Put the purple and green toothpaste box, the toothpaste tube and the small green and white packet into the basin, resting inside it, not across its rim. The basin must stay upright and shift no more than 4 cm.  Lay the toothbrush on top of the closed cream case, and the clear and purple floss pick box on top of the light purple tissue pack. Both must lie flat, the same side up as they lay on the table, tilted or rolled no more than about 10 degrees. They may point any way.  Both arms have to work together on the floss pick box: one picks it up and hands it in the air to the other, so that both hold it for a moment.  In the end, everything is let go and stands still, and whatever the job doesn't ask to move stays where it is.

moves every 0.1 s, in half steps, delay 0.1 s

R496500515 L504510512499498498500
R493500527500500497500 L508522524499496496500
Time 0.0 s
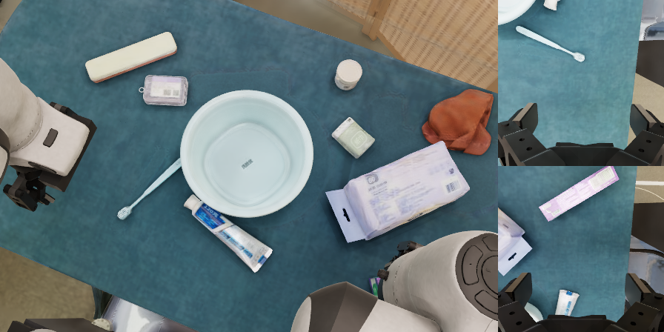C574 R552686257497600497463497407085e512598150 L436687304500600497464497407085e396598197

R483502569498500494500 L519552558497492490500
R473506606497500492500 L528582586494488485500
R459510645496502491500 L536614615489484478500
R454516672495502489500 L542632633486482478500
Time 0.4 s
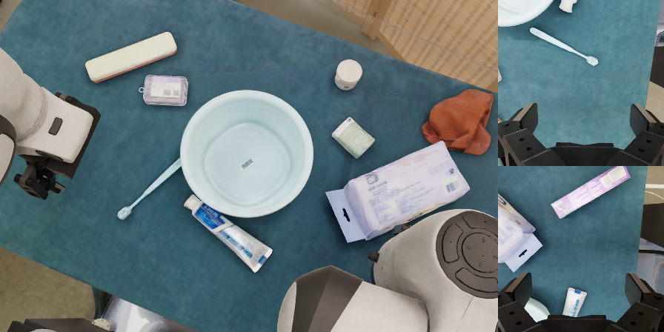C574 R550685267502600499464500407085e513595157 L439694313507600499469501405085e399595207

R452518686493504490500 L545640648487484475500
R456520692492504489500 L548644655487484475500
R465520683493504487500 L552644660488484477500
R469520675493502487500 L550646661491486477500
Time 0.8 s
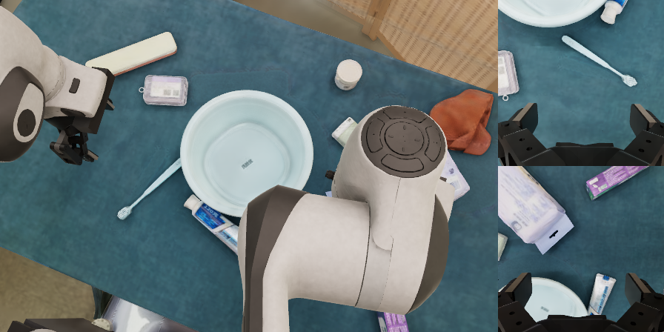C574 R542686292508600498464501407085e519591178 L445712332522598496480500402085e408592234

R478518637493502490500 L551646663494486477500
R485514605494504492500 L551646663495486476500
R494510564494504495500 L548640658496486478500
R501504532495504496500 L543634652499486478500
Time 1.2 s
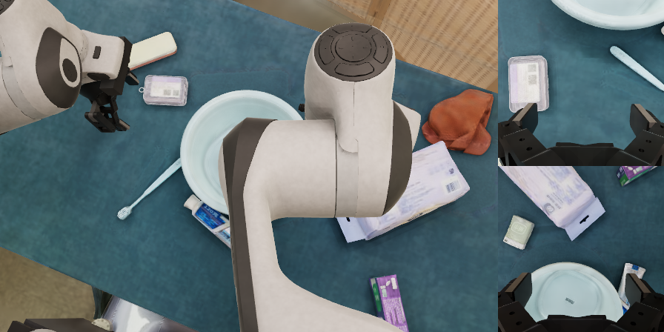C574 R539688309511599497464501407085e523592195 L452731352534594496490499401085e418599262

R501500512495504496500 L533608624500490483500
R501500502495504496500 L527584599499494486500
R502500499496504495500 L518550566500498490500
R500502497496504495500 L515526541503500493500
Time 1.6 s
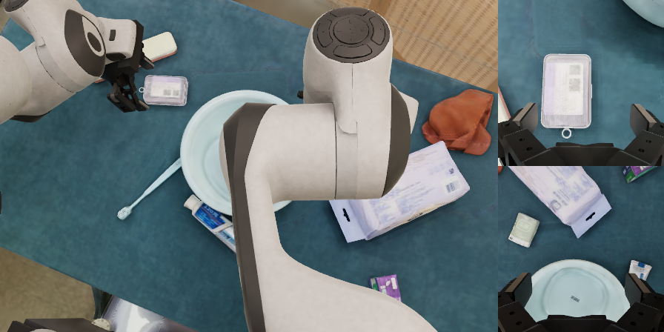C574 R539688311511599497464501407085e524592198 L456744366540592497495499400085e423609278

L510510525503502493500
L509504513501502494500
L507504510
L505504506
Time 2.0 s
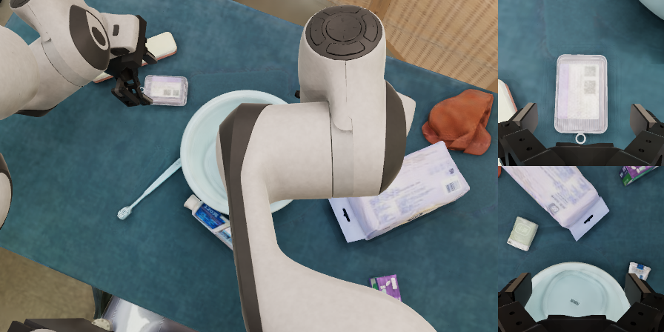C574 R539688311513599495463500407085e524592198 L456745369541591498495500400085e424612281

L504506505
L502506503
L503504500
hold
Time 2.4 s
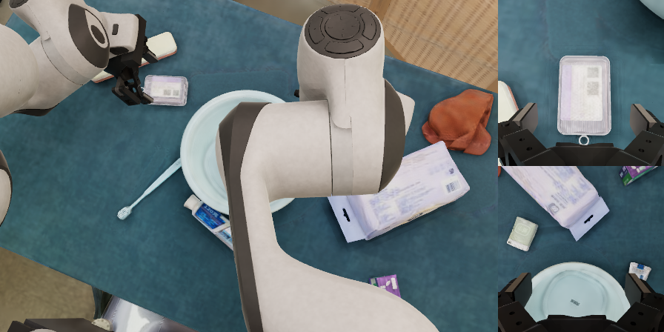C574 R539688311513599495463500407085e524592199 L457746369542591497495500400085e423612282

hold
hold
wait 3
R500504500502498506500 L501508504504500499500
R498510501504498512500 L504518512508500497500
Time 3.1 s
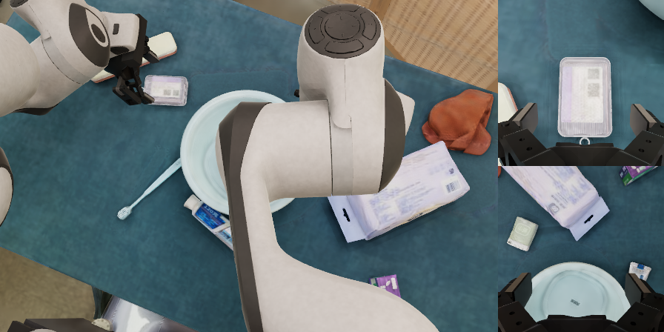C574 R539688311513599495463500407085e524592199 L457746369542590497494500400085e423613282

R491526504510498527500 L503540510507498500500
R485542506516498543500 L500560510506498501500
R475556510523498555500 L499562508
R472564513527498562500 L497556510
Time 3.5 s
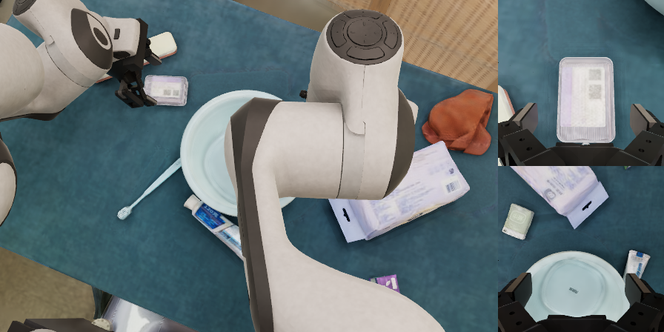C574 R535692312497600499462498408085e525592199 L458751369544590498494501400085e424615284

R458562520529498561500 L495538506501500504500
R447558526528498556500 L493520500499498506500
R447542526526500543500 L493508500499498506460
R452530525522500531500 L494502502501498504460
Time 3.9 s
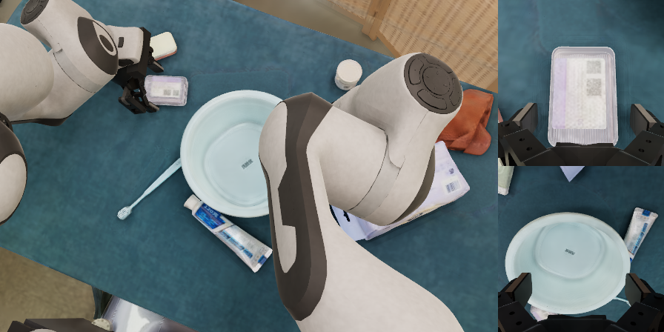C574 R527700315468594509463496407085e527593201 L458756369544590497494500400082e424618287

R473518517517500517500 L494502502501498504460
R485508513513500508500 L494502502501498504460
R496504508510500503500 L494502502501498504460
R500502507510500503500 L494502502501498504460
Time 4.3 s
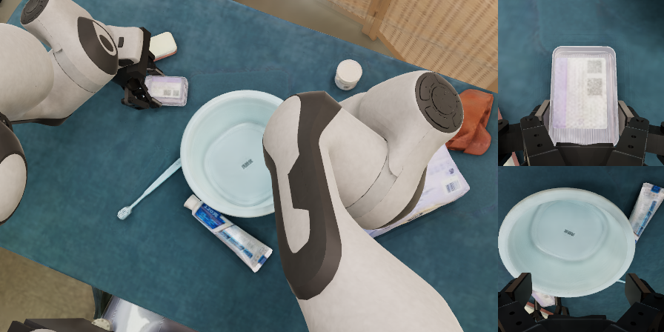C574 R524702316462592512463497407085e527593203 L458755369544590497494500400057e424618287

R500502507510500503500 L493502500501498504460
R502502506510500503500 L493502500501498504460
R502504503506500501500 L494488499
R502504499 L494472499
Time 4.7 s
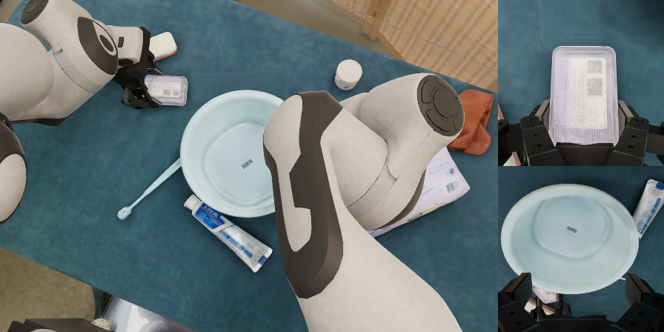C574 R523702317461591515463499407085e527593203 L458755369543590497495500400057e424617286

L496428498500504503490
L498384497500506503490
L512346482500512500490
L525322462499516498490
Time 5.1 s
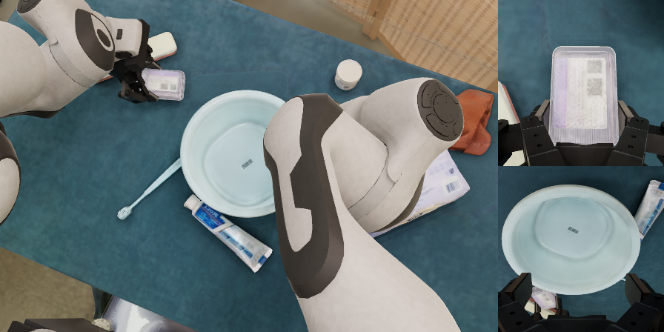C574 R523702317461591515463500407085e527593203 L457746371541591497492501400057e423613282

L559342421496520498490
L583372383496522498490
L605410355496522501490
L616434340496522501490
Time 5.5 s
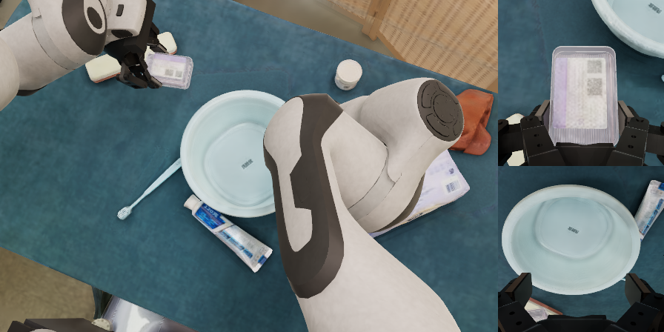C574 R523702317461591515463500407085e527593203 L468725363542591494481502402057e422604270

L618444336496522501490
L613444342498520501490
L611444350498518501490
L612446358501518502490
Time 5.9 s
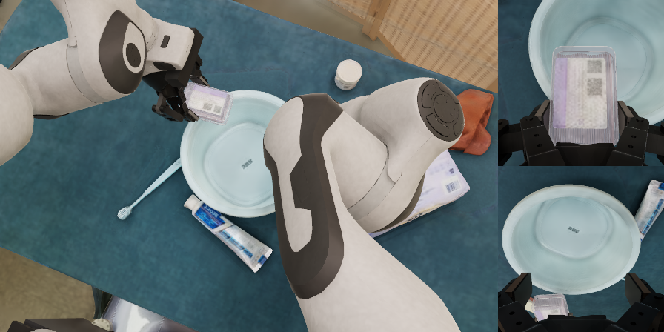C574 R524702317461591515463500407085e527593202 L488718341541590487470499405057e423598258

L613458379501514502490
L613470396501510502490
L588484427501506502490
L562494450
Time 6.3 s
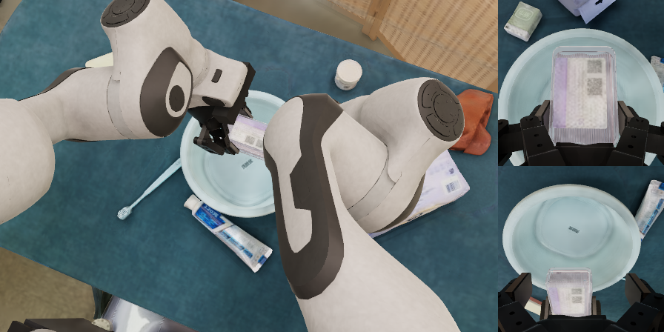C574 R524702317461591516463500407085e527593202 L507712325540590484463500407057e425596251

L530498473
L509500489
L500500497
hold
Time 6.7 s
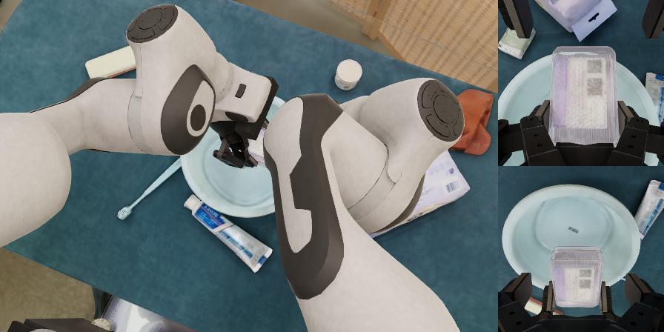C574 R524702317461591515463500407085e527593202 L511712322539591484463500407057e426595250

hold
hold
hold
hold
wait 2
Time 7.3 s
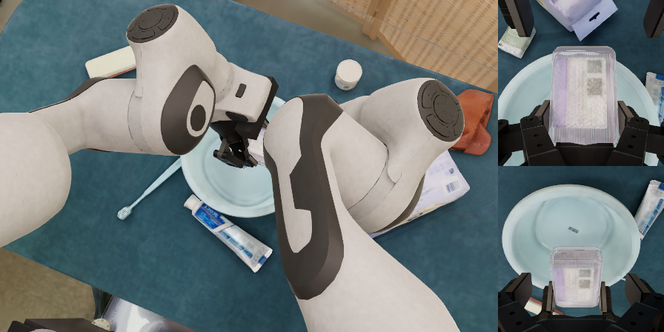C574 R524702317461591515463500407085e527593202 L511712322539591484463500407057e426595250

hold
hold
hold
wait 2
R495508511504500499500
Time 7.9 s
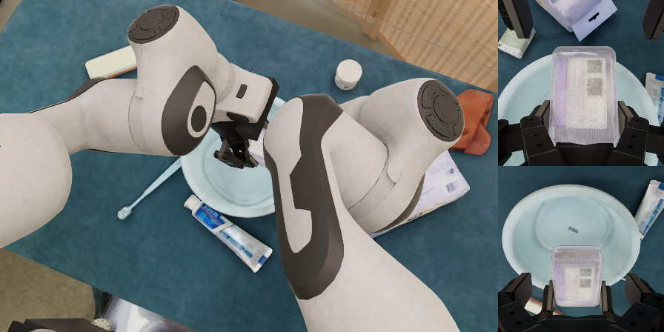C574 R523702317461591515463500407085e527593203 L511712322539591484463500407057e426595250

R491516521507500500500
R482538526507500500500
R473558532507500500500
R474564529506498501500
R480560527
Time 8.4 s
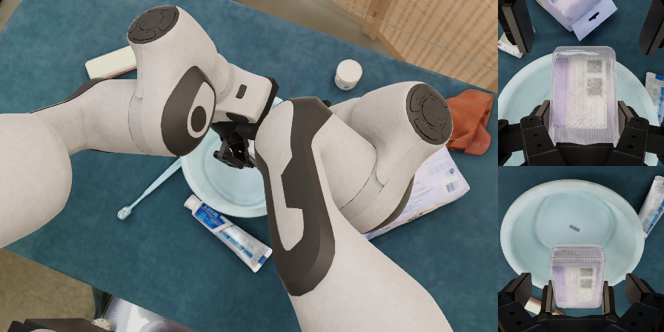C574 R520706318461591517463501407085e527594204 L511712322539591484463500407057e426595250

R490544517503498500500
R499528508500498500500
R503516508500498500460
R503512510502498499460
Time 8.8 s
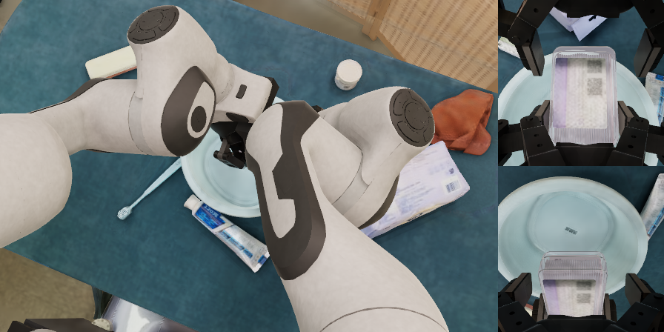C574 R519711318461591515463499407081e528595207 L511712322539591484463500407057e426595250

R503510510502498499460
R503510510502498499460
R500510507500498500460
R500510507500498500460 L502496503
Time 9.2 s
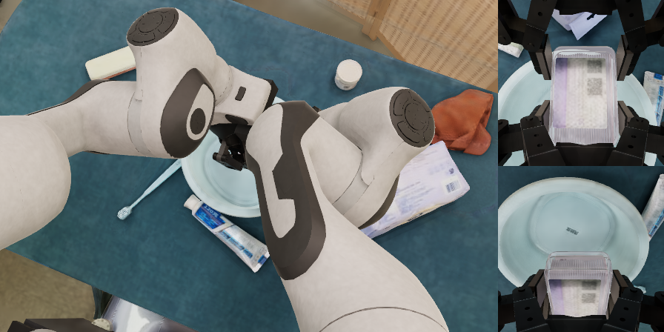C574 R519711318461591516463500407057e528595208 L510712321539591484463499407057e426595250

R500510507500498500460 L502496503
R500510507500498500460 L502496503
R500510507 L502496503
R502510506 L502496503
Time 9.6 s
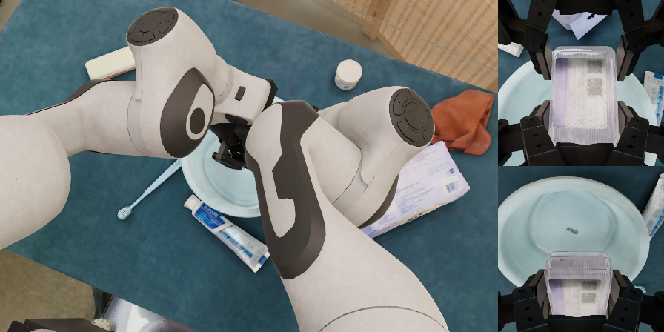C574 R519711319461591516463500407057e528595208 L510712322539591484463499407057e426595250

R504510505 L504496502
R504510502 L506496501
R506510501 L506494498
R506508501 L506494498
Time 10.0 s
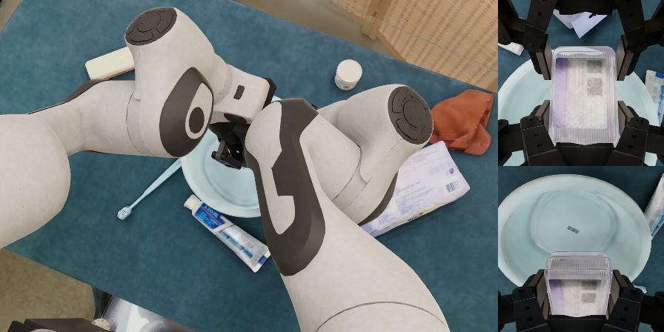C574 R519711320461591516464500407057e528595208 L510712323539591485464500407057e426595250

R506508501 L506494498
R506508501 L506494498
R506508501 L506494498
R506508501 L506494498
R504508499 L506494498
R504508499 L506494498
R504510499 L506494498
R504510499 L505496496
R503510498 L505496496
R503510498 L504496495
R503510498 L504496495
R502510499 L502496496
R500510497 L502496496
R500512497 L502496496
R500512497 L502498496
R500512497 L502498496
R500512497 L502498496
R500512497 L501496494499502498528
R500512497 L501496494499502498528
R500512497 L501496494499502498528
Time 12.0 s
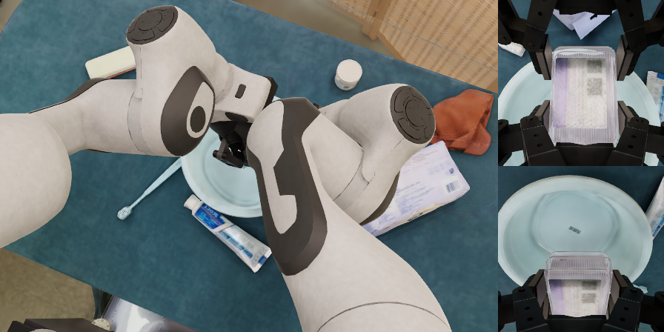C574 R519711320461591516463500407057e528595209 L511711322539591484463500407063e426595250

R502506499 L493502497500500500522
R504494502 L472508506498496504513
R504482505 L461504511498496504500
R517478500 L443484514497490507500
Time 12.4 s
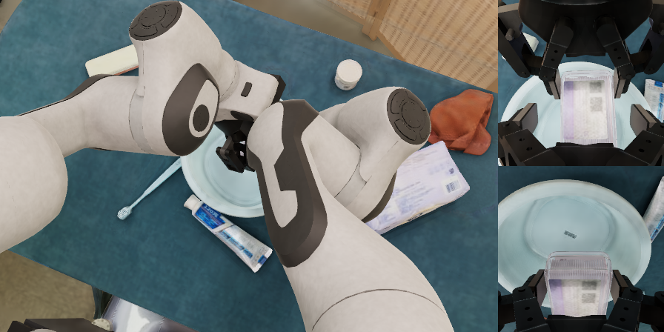C574 R519714319460591514464499407057e529596210 L513708322540590484462501408085e424594247

R530478491 L427462516500484507500
R574486476 L397486508503462518500
R612494464 L370520498504442526500
R649512457 L342566483503420535500
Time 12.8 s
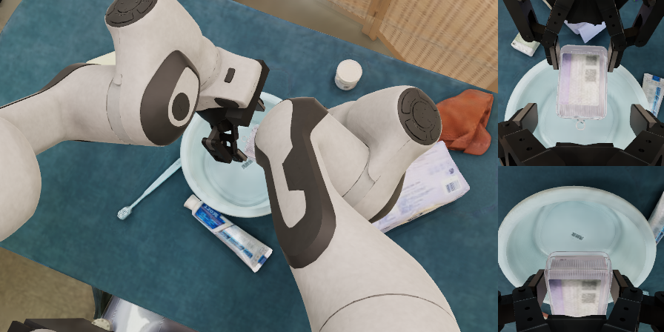C574 R526713320461591517463502407057e530596210 L504703324538592489474499404085e420593243

R669526454 L328596477502404540500
R674536458 L320610472499396543460
R671546467 L321610471497394544460
R668550477496498505490 L335618473494398539462
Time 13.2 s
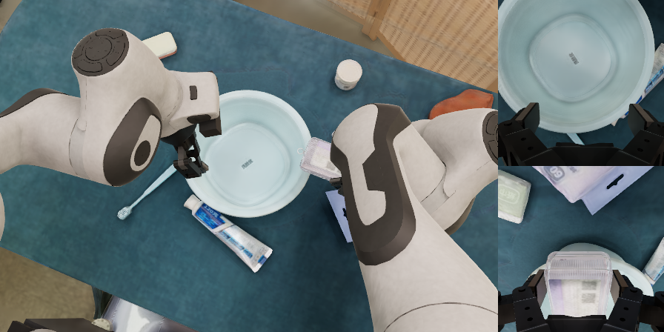C574 R553717313463591518462502407057e536597211 L480716322520598501522496402073e416591238

R667552485496498505490 L350628477493400535471
R661550490496498505490 L392642484494420526481
R650546493496496505490 L431658490494438519490
R614536497496496505490 L470640497495458514500
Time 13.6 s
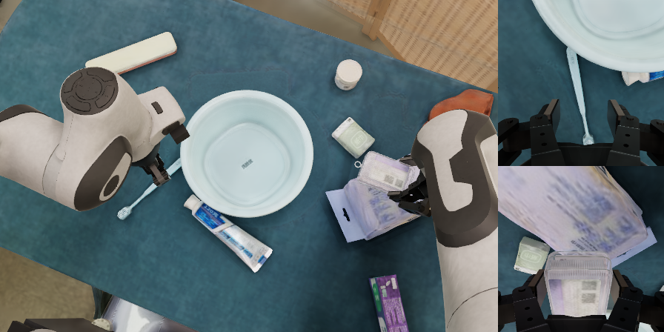C574 R579724310463591518461502408057e545601216 L460732319503600501561499421044e417592242

R582526500496496505490 L493618500496472508500
R542514504495496504490 L502580503498484504500
R515504504495496504490 L504548509501490502500
L504526512503494500500
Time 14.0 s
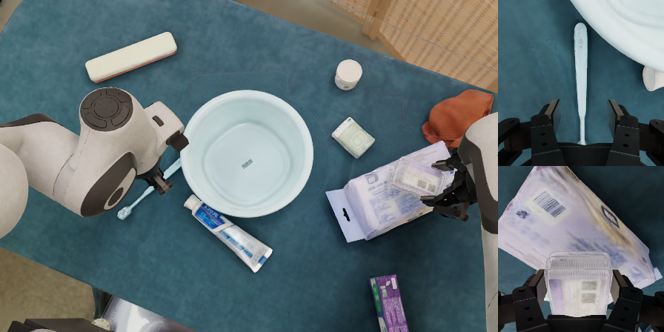C574 R590728310462591517462502408057e551605220 L459745317500600498569499428044e421595252

R496496498 L501516512
R495496496 L499516508
R495498496 L497516507
R498498497 L498518504
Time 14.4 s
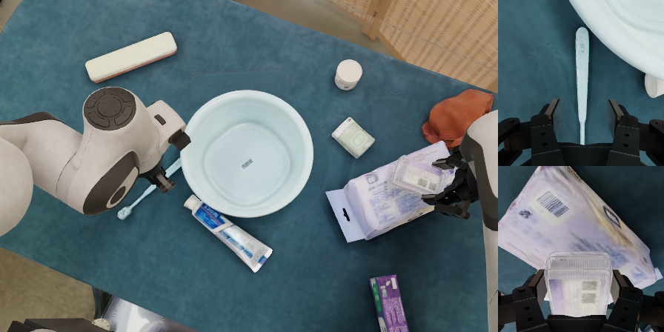C574 R589727310461591516463501407057e551606221 L460745318500600499570500428044e421596254

L497516502
L497510502
L498504501
hold
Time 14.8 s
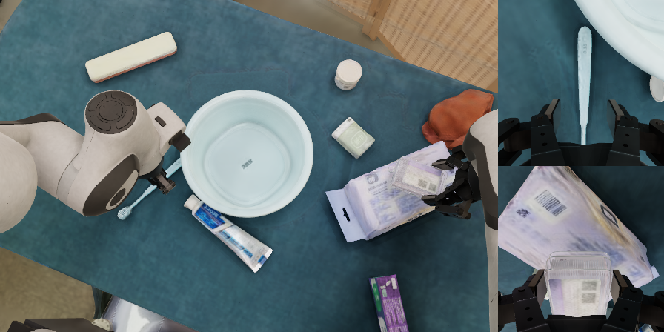C574 R589727310460591515463500407057e551606221 L459748318500600500570500429044e422597256

L501496502
L501496502
L500496500
hold
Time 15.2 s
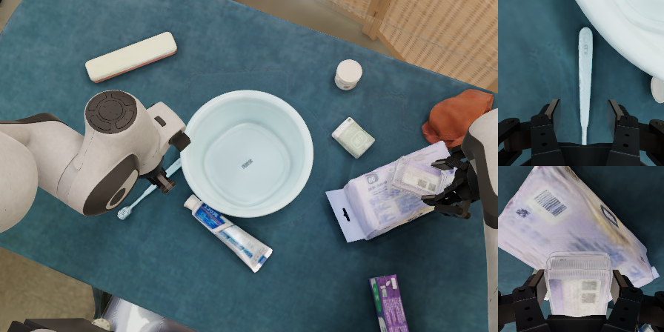C574 R589727310461591515464500407057e551606221 L459747319500600500570500429044e422597256

hold
hold
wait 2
R502514506503502498490 L504512505503500498500
R504528512508500497490 L510526510505500496500
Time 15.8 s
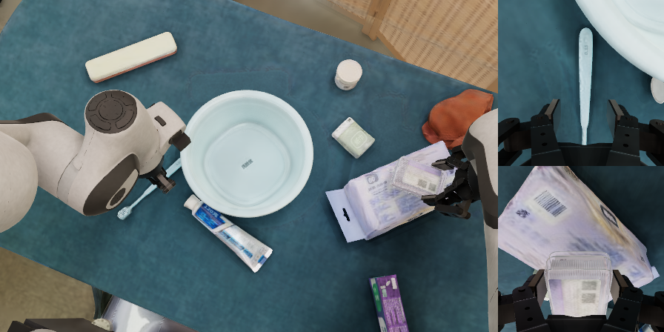C574 R589727310461591515463500407057e552606222 L459747319500600500570500429044e422597257

R504542512508500497490 L510542510505500496500
R504552512508500497490 L505556504
R501548512509500499490 L503554500
R499538513509500499490 L504548499
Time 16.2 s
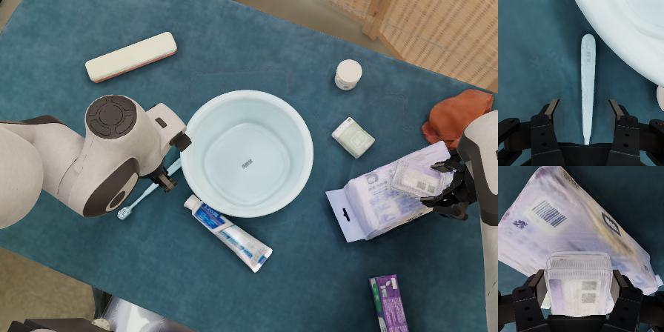C574 R590733310462591515462499407057e552608223 L459752320501600502570501429044e423599260

R495522506506498501490 L504532495497500502500
R490510500504498502490 L502520489495500504500
R491502501504498502521 L504512492
R492500503504498502521 L504508495
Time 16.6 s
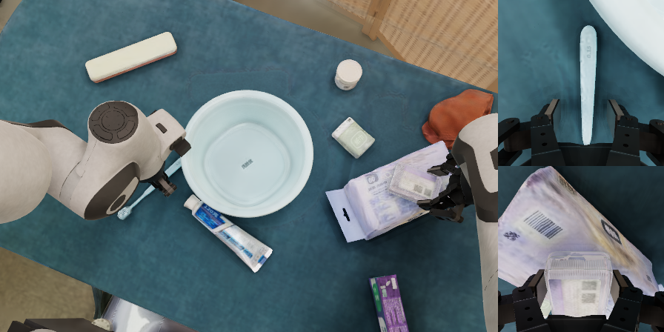C574 R590736310462591514462498407057e553609225 L459755319501600501570500429044e424600263

R494498502504498502521 L504506495497500502460
R494498502504498502514 L502506496497500502460
R498486501 L502506496497500502460
R503472498 L502506496497500502469
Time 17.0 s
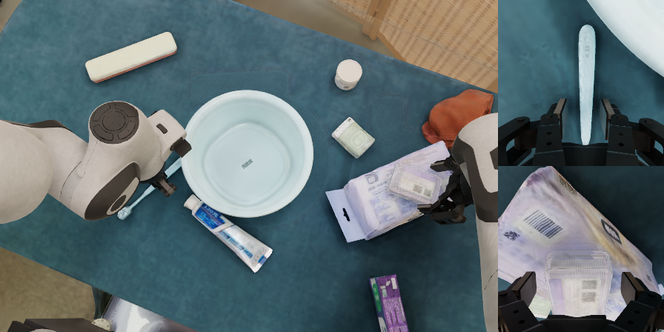C574 R590735310462591514462498407078e553609224 L459755319500600501570500429023e425600263

R497456510503504498500 L503506498498500501478
R491442519500508493500 L503504500498500501487
R460450546495518484500 L502504499498500501490
R428464572490526475500 L502504499498500501490
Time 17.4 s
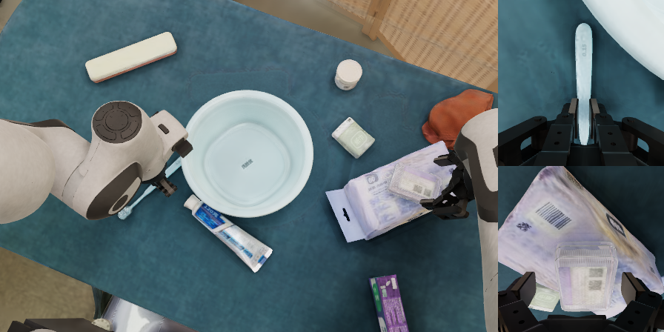C574 R589730313464592515459499409078e550608224 L459755318500600500570500429010e425600263

R400486597484534467500 L493492507499500498490
R385504610480538462500 L483482515
R386532612479542461500 L467464556499504498490
R399554613479544461500 L451446597499510498490
